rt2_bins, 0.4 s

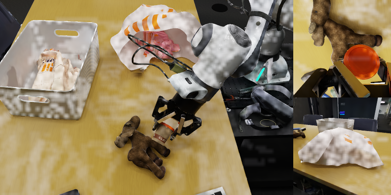R 458 482 117, 46 17 -87, -87 30 -40, 52. Camera 510 928 764, 0 -67 -74, -100 0 0

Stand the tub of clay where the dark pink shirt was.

0 128 128 128 128 128 128 221
